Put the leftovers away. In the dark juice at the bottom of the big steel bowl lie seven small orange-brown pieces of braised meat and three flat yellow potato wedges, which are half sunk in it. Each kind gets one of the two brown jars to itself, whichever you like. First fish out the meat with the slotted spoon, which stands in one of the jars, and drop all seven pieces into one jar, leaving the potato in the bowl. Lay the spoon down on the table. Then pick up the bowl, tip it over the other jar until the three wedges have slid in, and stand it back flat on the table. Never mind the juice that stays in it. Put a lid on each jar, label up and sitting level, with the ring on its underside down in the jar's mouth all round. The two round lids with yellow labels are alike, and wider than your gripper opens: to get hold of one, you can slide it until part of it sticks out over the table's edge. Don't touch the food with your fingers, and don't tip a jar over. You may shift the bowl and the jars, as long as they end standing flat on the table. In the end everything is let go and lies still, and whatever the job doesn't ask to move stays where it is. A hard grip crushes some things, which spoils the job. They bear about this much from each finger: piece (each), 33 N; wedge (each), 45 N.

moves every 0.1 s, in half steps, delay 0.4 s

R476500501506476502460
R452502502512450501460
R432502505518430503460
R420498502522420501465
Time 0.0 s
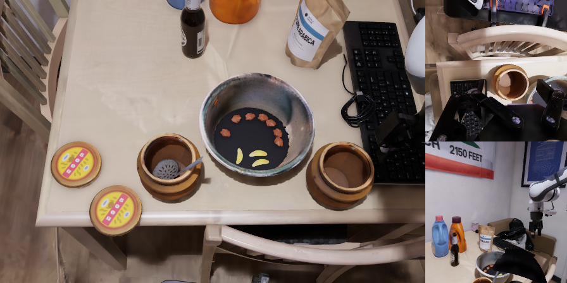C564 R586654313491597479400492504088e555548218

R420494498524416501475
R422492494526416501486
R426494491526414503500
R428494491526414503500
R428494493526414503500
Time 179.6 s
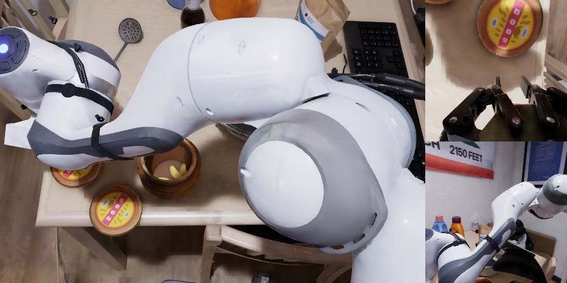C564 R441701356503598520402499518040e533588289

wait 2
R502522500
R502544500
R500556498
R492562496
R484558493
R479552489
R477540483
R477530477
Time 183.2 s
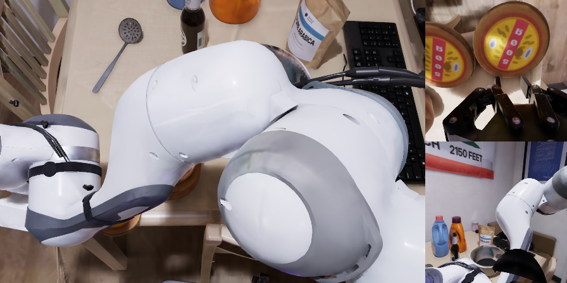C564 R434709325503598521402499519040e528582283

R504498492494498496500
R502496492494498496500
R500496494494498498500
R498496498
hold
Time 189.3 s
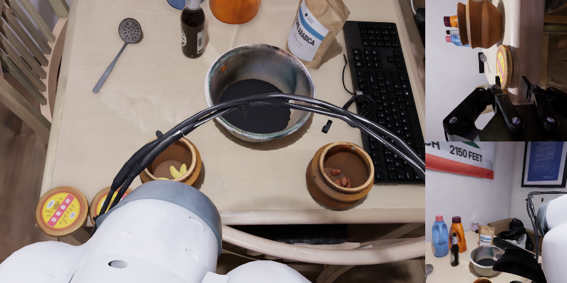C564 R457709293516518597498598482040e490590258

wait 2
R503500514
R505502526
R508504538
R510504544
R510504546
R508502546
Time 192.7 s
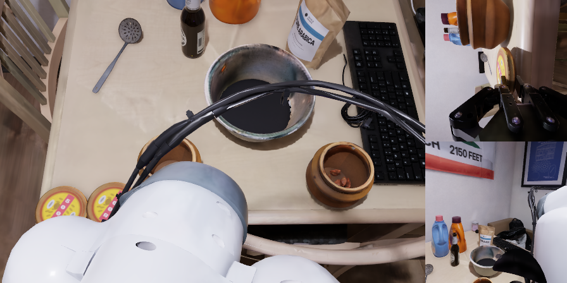C564 R458707303515519597498598481020e494586260

R506494496
R506498496
R506498496
R502498498
hold
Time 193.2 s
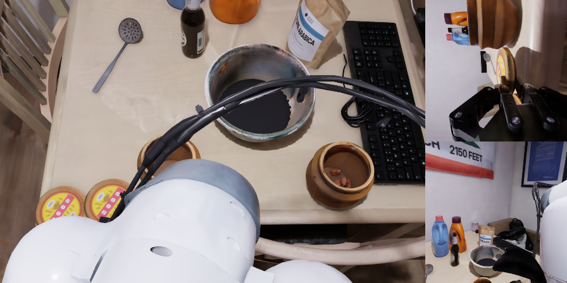C564 R458702303514519597498598481020e497582259

hold
hold
hold
hold
hold
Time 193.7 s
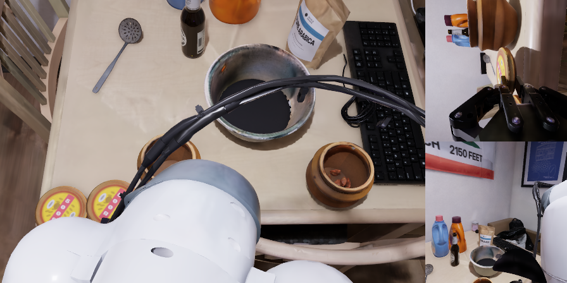C564 R459702302516519597498598481020e497581259

R494458494
R487414489498502500490
R490380490494502502490
R496360494492500502490
R521364513492500504490
R543376526490500502490
R570400545488502503490
R587420558484504505490
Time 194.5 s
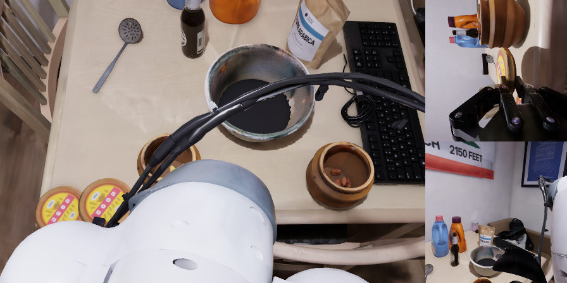C564 R456691300518522596497597478020e503573254

R603440567480506505490
R613456573478508505490
R609470569478508505490
R603482563478508507490
R588498552480506507490
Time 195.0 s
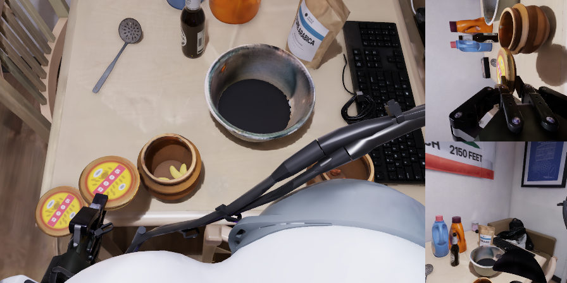C564 R465674308520534592493594467020e522556241

R576508545482506505490
R551522532490504502490
R533530525
R515528517
R507524512
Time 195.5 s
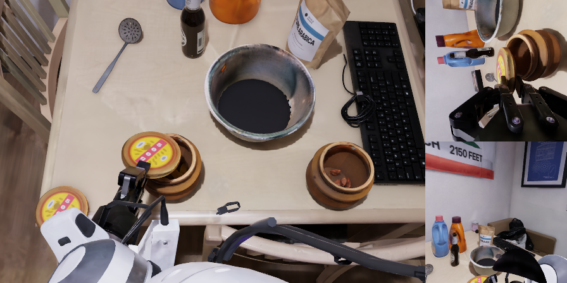C564 R482672320523548585487588454020e534550230

R502520510
R500516510
R500514510
R500514510
R502514510
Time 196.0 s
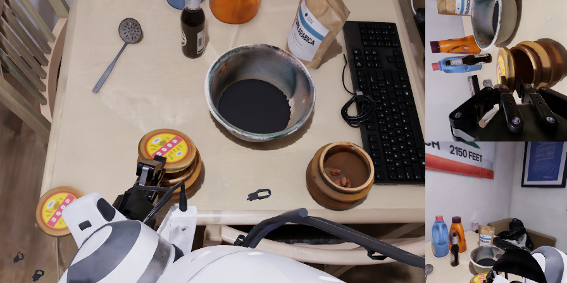C564 R485674322524550583487587452020e535550230

R502512508
R500506506
R496500504
R494496502
R494494502
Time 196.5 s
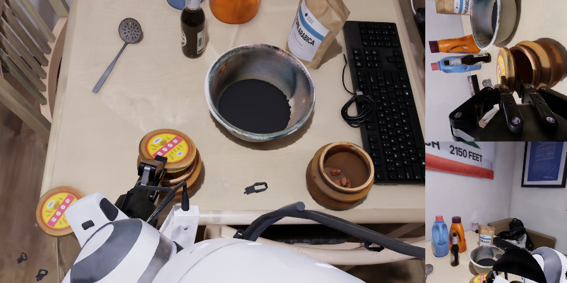C564 R486676322523550583486587452020e535550231

R498494502
R500496500
hold
hold
R502500498
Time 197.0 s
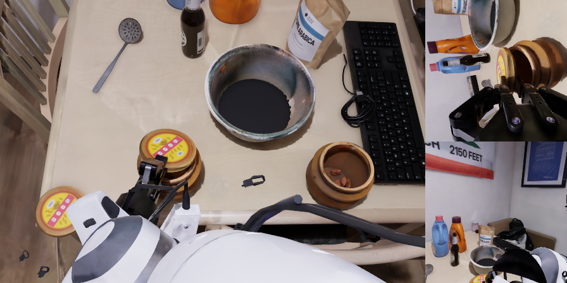C564 R486676323523550583486586452020e535550232

R504504496500500496490
R504504496
R502506496
R500504496498498498516
R500502496498498498516
R500502496500498498516
R500502496500498498508
hold
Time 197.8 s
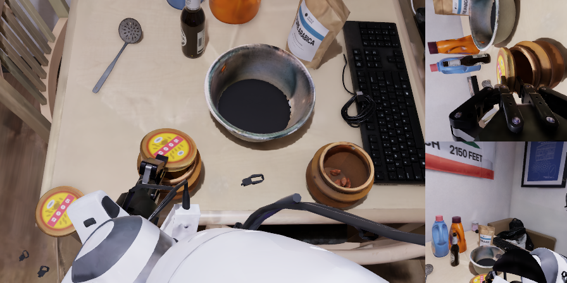C564 R486677323524550583486587452020e535550233

hold
hold
hold
hold
hold
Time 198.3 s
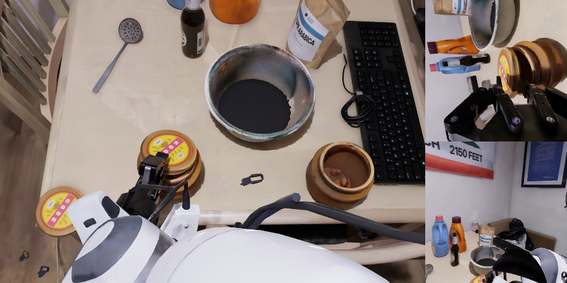C564 R486677323524550583486587452036e534550233

hold
R500502496
R498508492
R495508480
R491508470
R490500460
R490492452
R489470444500506504500
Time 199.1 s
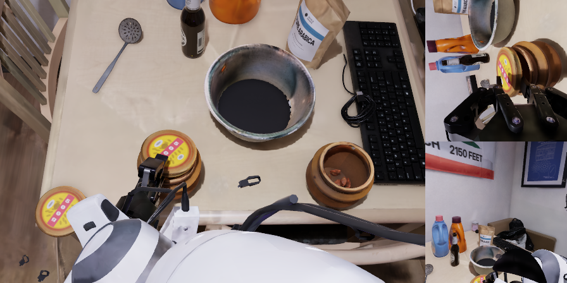C564 R486678322523550583488587451036e534550233

R491446440500506504500
R498444458
R505452476
R509468488
R512486493
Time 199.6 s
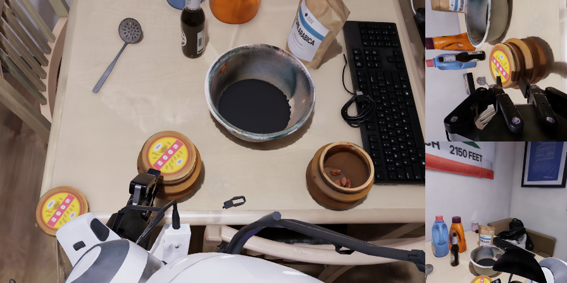C564 R482678314523551583488586450036e534550230

R510494494
R506496494
R504494496
R504494498
R504496500
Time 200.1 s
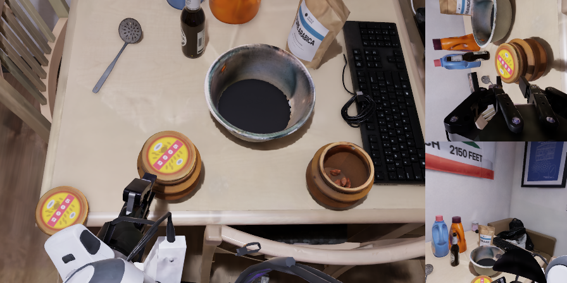C564 R482673311524549584488587452036e536549223

R504498502
hold
R500502502
R500504502
R498504502
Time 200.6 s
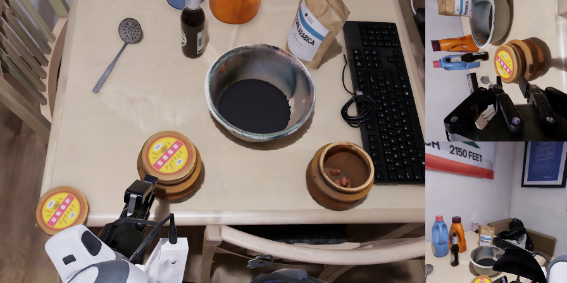C564 R482672310523550583487586452036e537549220

R498504502
R455496484504494500500
R414488468510486500500
R376496452516476499500
R355508444522472499500
R353536447526470501500
R358560450524470503500
R366592456522470503500
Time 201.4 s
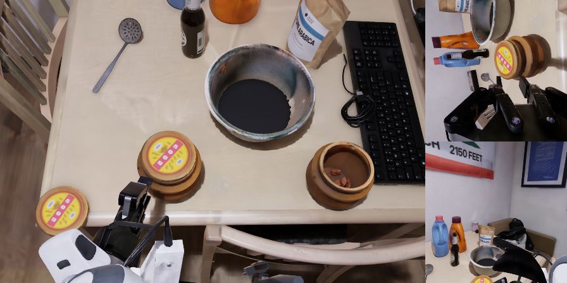C564 R476670307519548586490588453036e535549222

R370612460520472505500
R384630465518474505500
R396642469516478507500
R413650474516480507500
R423650477516482507500
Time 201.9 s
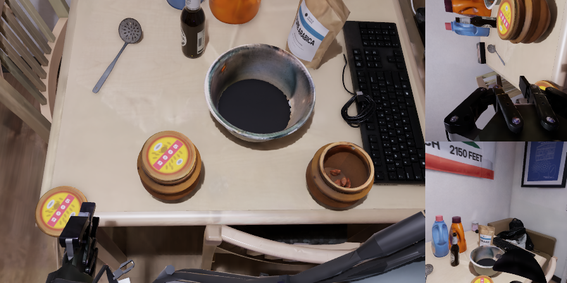C564 R456674298502534594501594466036e524554235

R439642481514484507500
R453632486512486507500
R465592490510492508500
R474554493508494508500
R476524495506496510500
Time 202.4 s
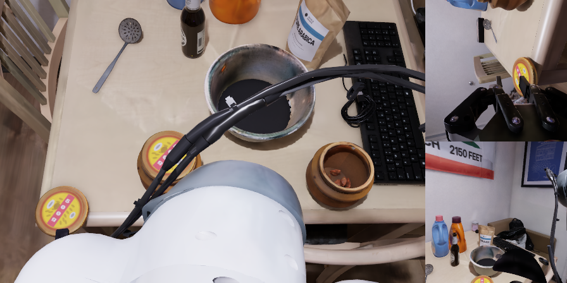C564 R441698293486524596507597476036e502574255

R476506495506496510500
R480500495506498510500
R482500493506496510500
R486504491504498508500
R492508492502498506500
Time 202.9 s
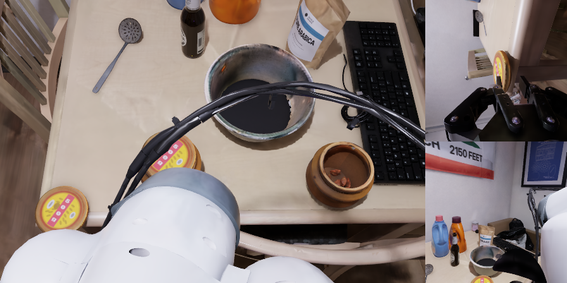C564 R439709293484523596509597479036e493587259

R498508496
R500506502
R502502504
hold
R500496502
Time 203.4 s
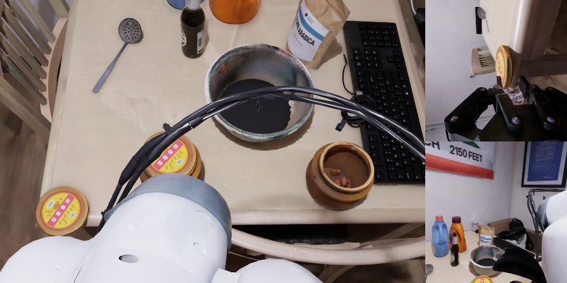C564 R436709292482519596505598481036e491588258

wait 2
R499498512
R497500524
R494504536
R494506544
R492512546
R490514544
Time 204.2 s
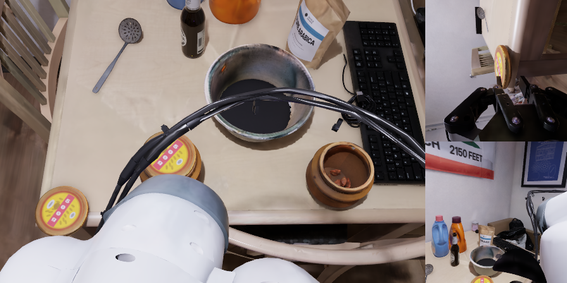C564 R436710293481519596504598482036e491590259

R491514530496500496500
R493514516496500494500
R494512504496498494500
R494514500494498494500
R496512498494498494500
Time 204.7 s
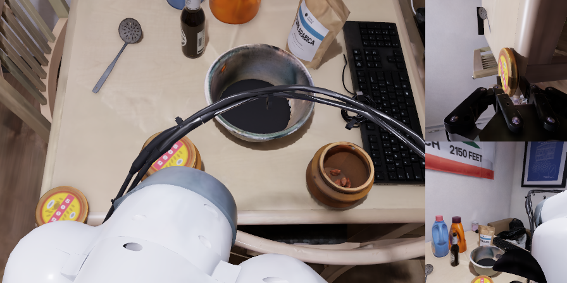C564 R435709301482517597502599483036e492590261

R496512500496498494500
R498508502
R498506502
R500504502
hold
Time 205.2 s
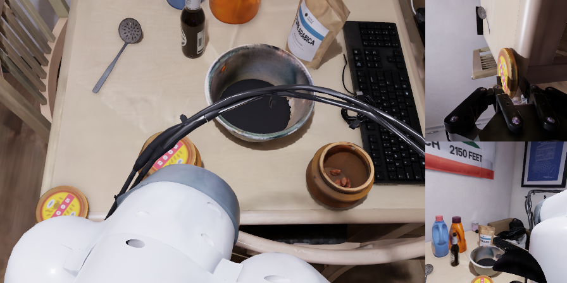C564 R435710301482518597503598482036e492590261

hold
hold
R500498500
R500496500500500500489
R500492500500500500489
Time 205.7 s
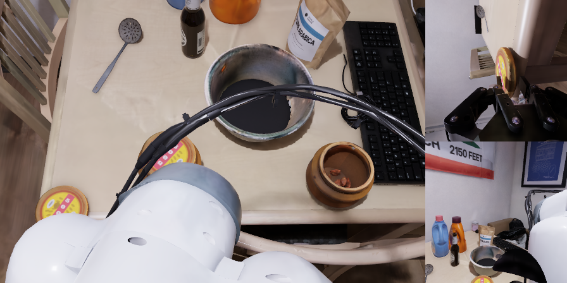C564 R435711302482519596505598481036e493590262

R500488500500500500467
R500482500500500500475
R500476500500500500477
R500470498500500500480
R500464498500500500480
R500460498500500502480
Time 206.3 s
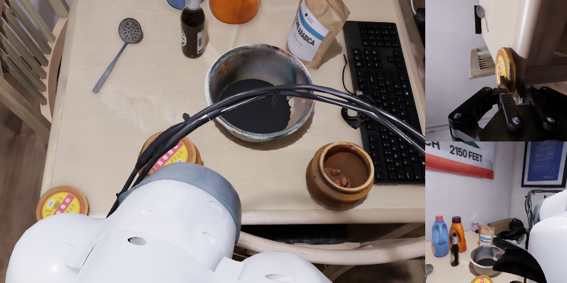C564 R435711302482519596505598481022e493590262

R504450496
R506442494
R510448494
R514458491
R518468491
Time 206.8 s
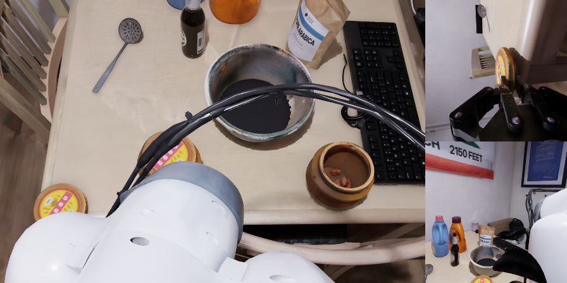C564 R434709302481519596505598482020e493589262

R520476491
R518478491
R518478491
R514478493
R510482496
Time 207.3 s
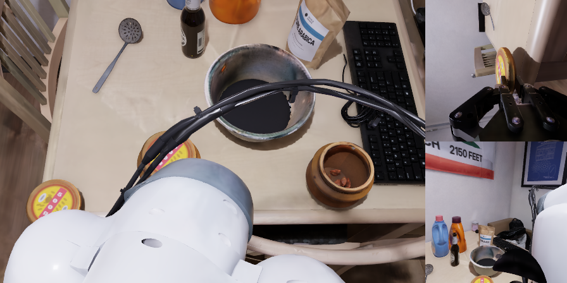C564 R432705303480519596504598482020e495585261

R504490498
hold
hold
R498506500
R498506500
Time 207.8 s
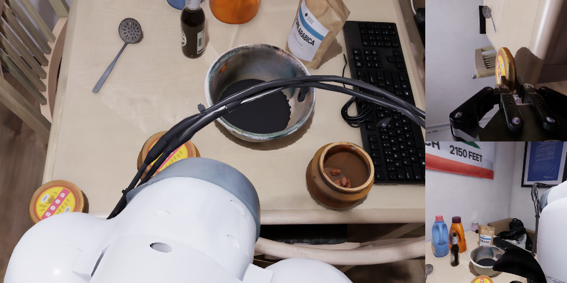C564 R435702301481519596505598482020e497583260

R521470521498508500490
R544436542496514502490
R563400561496520502490
R573374571496520502490
R579364568496520502490
R583364564496520502490
